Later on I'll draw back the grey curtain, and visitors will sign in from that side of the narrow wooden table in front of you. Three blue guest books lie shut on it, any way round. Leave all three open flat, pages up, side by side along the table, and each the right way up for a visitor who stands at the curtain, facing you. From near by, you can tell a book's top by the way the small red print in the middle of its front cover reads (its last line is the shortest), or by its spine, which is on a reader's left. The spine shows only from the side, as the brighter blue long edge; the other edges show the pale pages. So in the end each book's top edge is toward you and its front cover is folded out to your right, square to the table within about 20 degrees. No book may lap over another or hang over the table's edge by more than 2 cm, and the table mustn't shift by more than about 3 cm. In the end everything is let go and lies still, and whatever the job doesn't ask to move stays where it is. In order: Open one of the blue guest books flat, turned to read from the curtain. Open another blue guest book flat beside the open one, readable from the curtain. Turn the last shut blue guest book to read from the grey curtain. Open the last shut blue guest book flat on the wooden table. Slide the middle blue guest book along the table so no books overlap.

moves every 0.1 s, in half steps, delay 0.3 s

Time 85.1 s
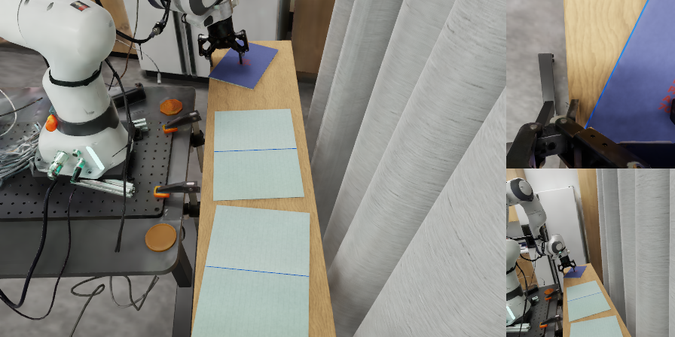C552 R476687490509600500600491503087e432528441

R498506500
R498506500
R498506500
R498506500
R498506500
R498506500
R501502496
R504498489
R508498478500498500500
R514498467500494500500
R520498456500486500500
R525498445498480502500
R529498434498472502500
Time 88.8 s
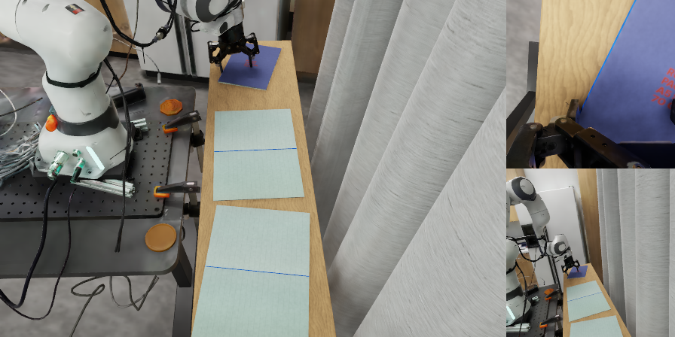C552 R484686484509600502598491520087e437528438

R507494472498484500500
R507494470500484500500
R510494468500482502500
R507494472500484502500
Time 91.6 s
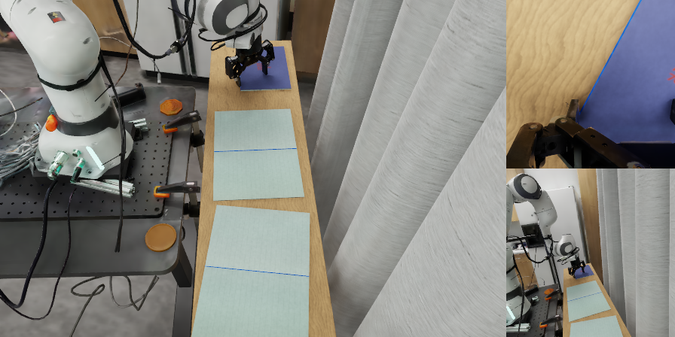C552 R496686472507600504585492552087e447528428

R516496489500486500500
R519496491500486500500
R517498491500484500500
R521498490500482500500
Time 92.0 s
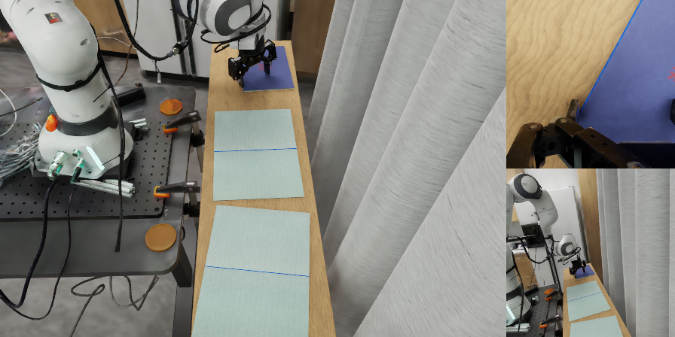C552 R498686471507600505583491556087e448528427

R522498488500482502500
R519498491500484502500
R519498491498484500500
R519498491498484500500
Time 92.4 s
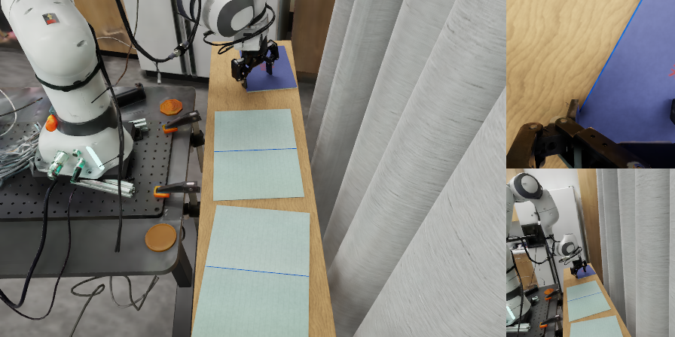C552 R500686470507600505580491559087e449528426

R519498491498482500500
R522498488498482502500
R518498489498484502500
R520500488496484503500
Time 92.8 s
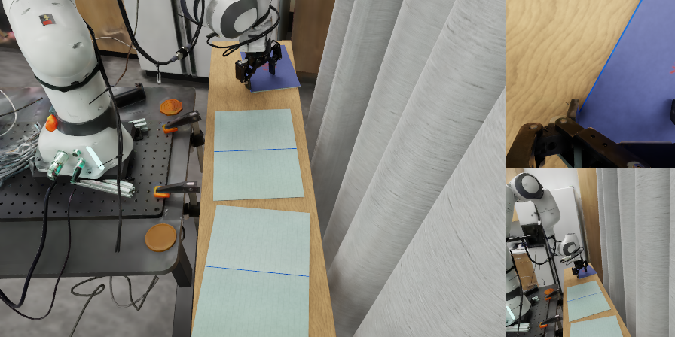C552 R502686469507600506577490563087e451528424

R518500489496484503500
R521498490496482503500
R523498490498482500500
R519498491498484500500
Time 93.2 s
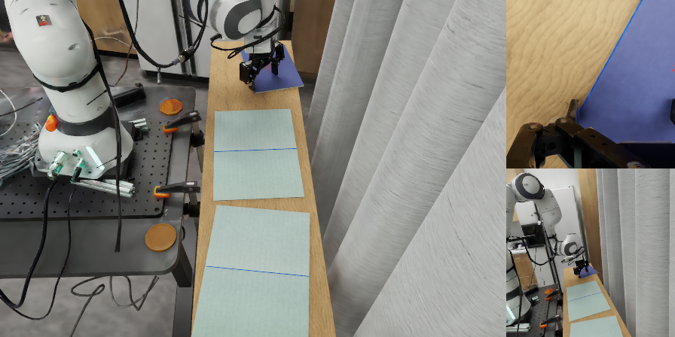C552 R504686468507600507574490566087e452529423

R519498491498484500500
R519498491498484502500
R521498490498482502500
R523498490498482502500
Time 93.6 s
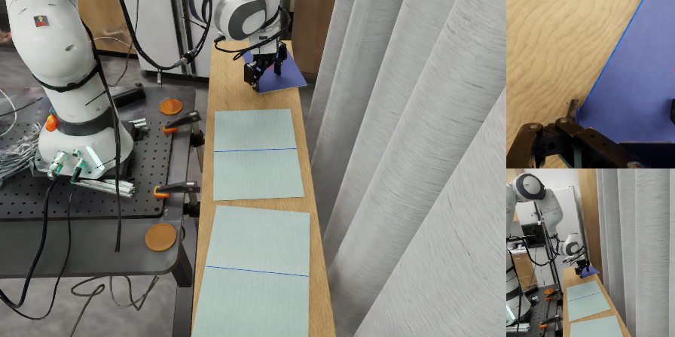C552 R507686468507600507570490570087e454529422

R519498491498486502500
R519498493496484503500
R519498493496484501500
R523498492498482500500
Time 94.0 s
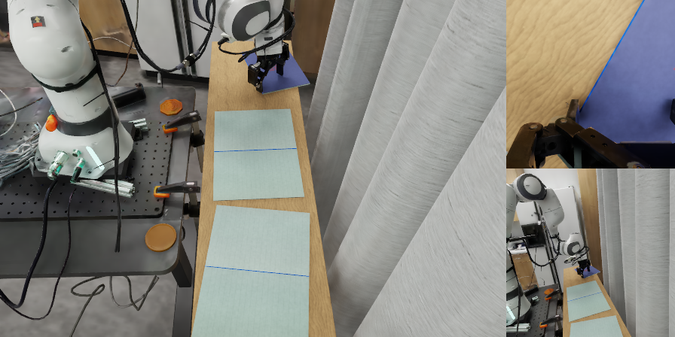C552 R509686467506600507567490574087e455530420

R523498492498482500500
R519498491498484502500
R513498492498488502500
R509498492498490502500
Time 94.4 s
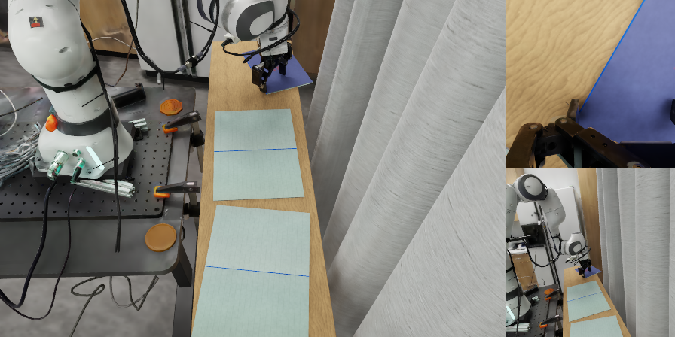C552 R511686467506600507563490577087e456531420

R505498493496492503500
R503498493496492503500e500498498
R503496495498492500500
R503496495
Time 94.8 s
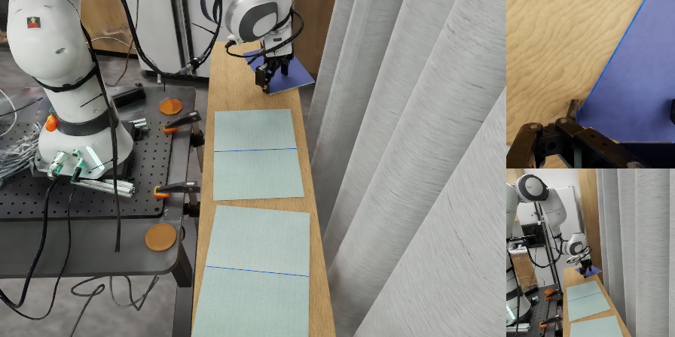C552 R513686467506600508561490579087e457531419

R503496495
R501496496
R500498498
R498498498
